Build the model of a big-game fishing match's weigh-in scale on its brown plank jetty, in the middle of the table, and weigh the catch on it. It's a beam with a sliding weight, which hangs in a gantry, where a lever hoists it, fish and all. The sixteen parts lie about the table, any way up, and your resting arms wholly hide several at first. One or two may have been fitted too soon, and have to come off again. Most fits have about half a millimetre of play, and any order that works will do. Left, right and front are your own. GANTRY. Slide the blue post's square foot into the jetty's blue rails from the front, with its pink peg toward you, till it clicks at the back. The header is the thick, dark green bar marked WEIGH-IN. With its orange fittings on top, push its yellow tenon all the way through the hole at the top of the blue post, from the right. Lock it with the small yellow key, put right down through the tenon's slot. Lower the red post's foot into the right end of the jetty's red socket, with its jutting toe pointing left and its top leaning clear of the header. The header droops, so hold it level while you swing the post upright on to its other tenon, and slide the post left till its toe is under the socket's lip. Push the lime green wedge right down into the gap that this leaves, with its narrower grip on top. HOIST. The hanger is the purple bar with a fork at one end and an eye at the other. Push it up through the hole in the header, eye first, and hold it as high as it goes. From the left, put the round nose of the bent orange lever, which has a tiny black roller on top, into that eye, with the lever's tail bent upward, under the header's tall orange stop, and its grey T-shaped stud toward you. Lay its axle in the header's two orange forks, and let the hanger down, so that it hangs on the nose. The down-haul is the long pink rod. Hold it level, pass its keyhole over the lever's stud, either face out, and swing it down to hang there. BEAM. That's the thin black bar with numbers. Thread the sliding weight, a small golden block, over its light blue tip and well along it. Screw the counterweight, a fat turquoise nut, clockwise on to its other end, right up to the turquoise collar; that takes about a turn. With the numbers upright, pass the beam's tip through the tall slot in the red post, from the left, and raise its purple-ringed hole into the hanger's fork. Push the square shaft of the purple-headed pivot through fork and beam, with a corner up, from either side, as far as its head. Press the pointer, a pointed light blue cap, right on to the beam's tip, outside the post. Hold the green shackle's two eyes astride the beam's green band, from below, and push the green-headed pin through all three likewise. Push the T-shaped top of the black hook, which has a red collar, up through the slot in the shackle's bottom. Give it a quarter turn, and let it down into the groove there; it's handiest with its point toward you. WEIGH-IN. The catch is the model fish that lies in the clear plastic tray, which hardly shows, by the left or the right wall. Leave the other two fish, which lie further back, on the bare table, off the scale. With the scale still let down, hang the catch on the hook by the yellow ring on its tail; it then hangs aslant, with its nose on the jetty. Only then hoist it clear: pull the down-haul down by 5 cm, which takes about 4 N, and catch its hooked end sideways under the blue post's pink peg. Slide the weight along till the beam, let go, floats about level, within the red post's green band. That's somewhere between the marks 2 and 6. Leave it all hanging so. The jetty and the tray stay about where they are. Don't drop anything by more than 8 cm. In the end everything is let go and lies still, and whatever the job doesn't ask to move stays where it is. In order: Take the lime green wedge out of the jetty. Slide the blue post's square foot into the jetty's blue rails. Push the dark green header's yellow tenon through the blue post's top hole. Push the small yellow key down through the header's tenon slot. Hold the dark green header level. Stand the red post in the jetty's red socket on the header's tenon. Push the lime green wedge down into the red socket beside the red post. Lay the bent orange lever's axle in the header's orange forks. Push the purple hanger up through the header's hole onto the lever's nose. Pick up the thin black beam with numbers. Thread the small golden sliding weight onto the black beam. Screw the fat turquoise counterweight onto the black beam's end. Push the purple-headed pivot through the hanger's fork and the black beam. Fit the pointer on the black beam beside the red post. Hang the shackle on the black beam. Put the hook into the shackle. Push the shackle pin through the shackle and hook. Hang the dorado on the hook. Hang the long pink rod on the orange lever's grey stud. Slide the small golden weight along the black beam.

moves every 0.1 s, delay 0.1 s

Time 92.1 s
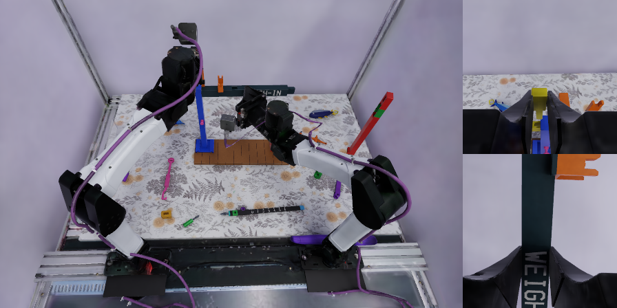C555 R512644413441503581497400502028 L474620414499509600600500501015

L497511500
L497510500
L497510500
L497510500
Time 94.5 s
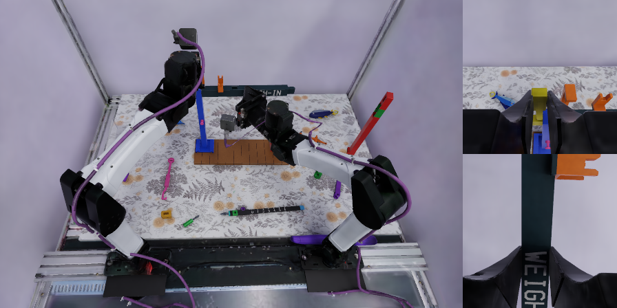C555 R512644413441503581497400502028 L473623413497512599600500503015

L501502503
L501507503
L502506502
L501503501
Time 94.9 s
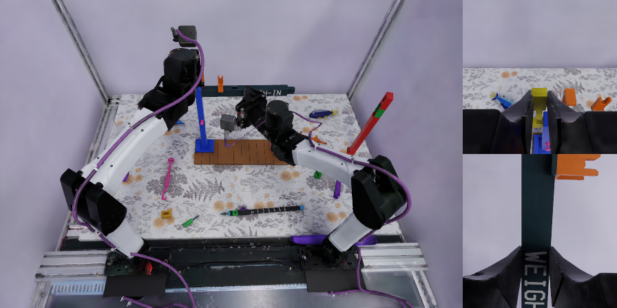C555 R512644413441503581497400502028 L473623414496513599600501503015

hold
hold
L500498499
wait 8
L500500500
L500501500
L500501500
L500502500
L500503500
L501504499
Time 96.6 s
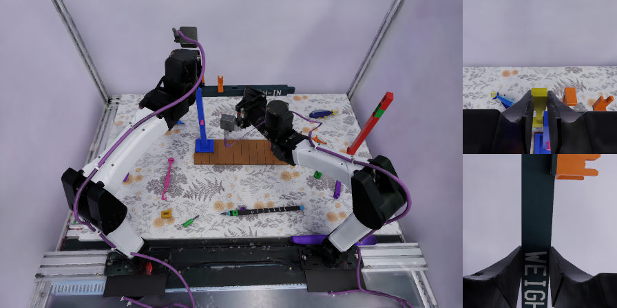C555 R512644413441503581497400502028 L473624414496514599600502503015

L501505499
L500505499
L501504499
L501503499
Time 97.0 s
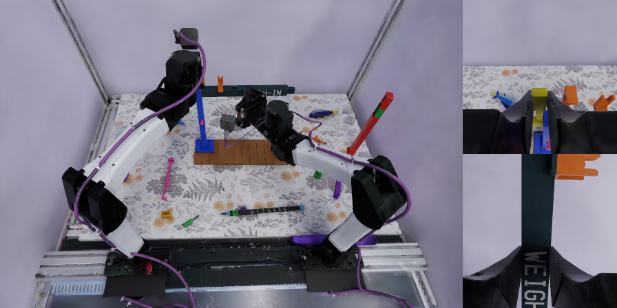C555 R512644413441503581497400502028 L473625414496514599600502503015

L501502498
L500502498
L501502497
L500502497
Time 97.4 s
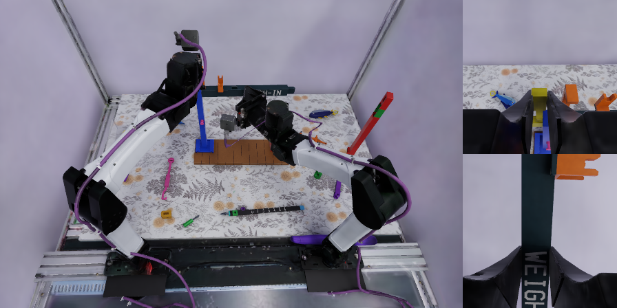C555 R512644413441503581497400502028 L474627415496515599600502503015

L500500497
L500500497
L500500497
L501501497
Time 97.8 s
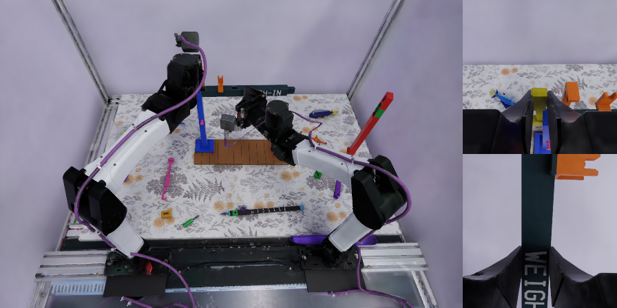C555 R512644413441503581497400502028 L473627415496514599600502503015

L501501497
L501501497
L501501497
L501501497
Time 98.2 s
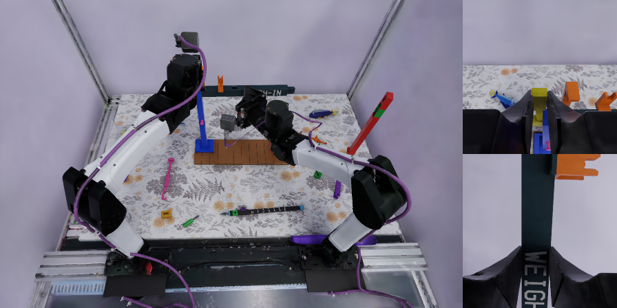C555 R512644413441503581497400502028 L473627415496514599600502503015

L501501498
L501499498
L501499498
L501499498
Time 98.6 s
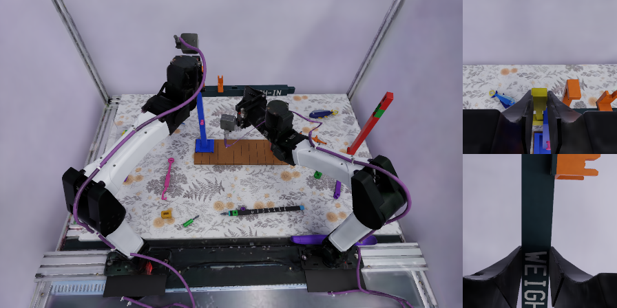C555 R512644413441503581497400502028 L473628414496514599600502503015

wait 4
L499502500
L499505500
L500506500
L501509500
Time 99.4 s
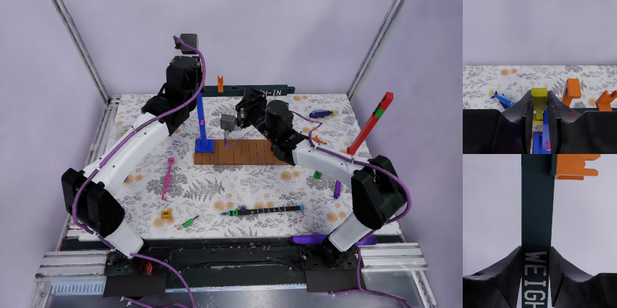C555 R512644413441503581497400502028 L473628414497512599600501503015

L501512500
L500512500
L501512500
L501512499
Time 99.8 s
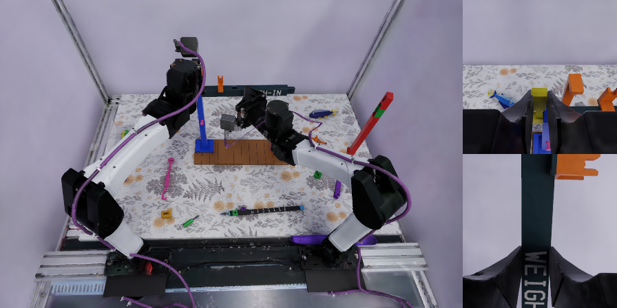C555 R512644413441503581497400502028 L473630414497512599600501503015

L501510499
L501510499
L501511499
L501511499
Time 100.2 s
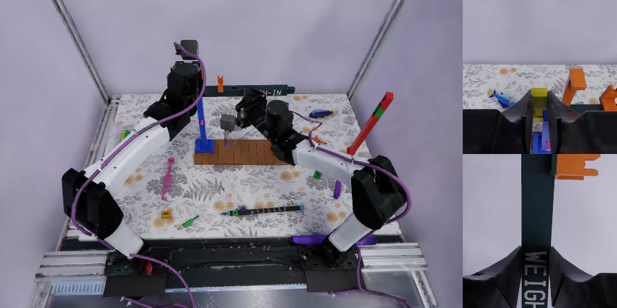C555 R512644413441503581497400502028 L473632414496512599600500504015

L501511500
L501509500
L501508500
L501508500
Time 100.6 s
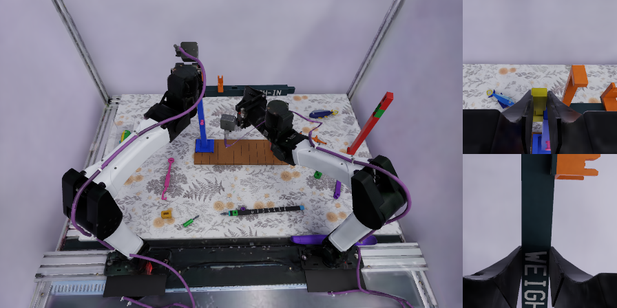C555 R512644413441503581497400502028 L473633414496511599600500504015

L501508500
L501507500
L501507500
L501507500
L501507500
L501507500
L501507500
L501506500
L501506500
L501506500
L501506500
L501506500
L501506500
L501506500
L500505500
L500505500
L500505500
L501505500
L501505500
L500500500500500500490
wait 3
L500500500500500500514
L500500500500500500514
L500500500500500500513
L499490503504499498500
L499487504505499497500
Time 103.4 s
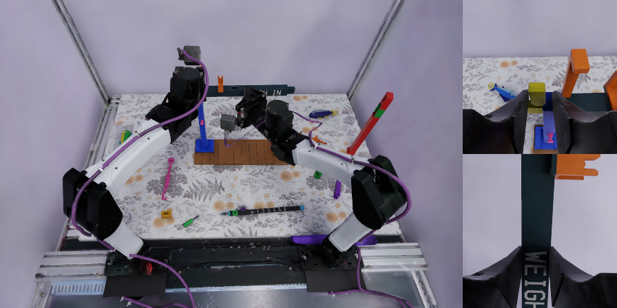C555 R512644413441503581497400502028 L474636413496516599600503503027

L499488503504500497500
L500488503504500497500
L501488503504500497500
L501488503504500497500
L501489502504500498500
L501490502503500498500
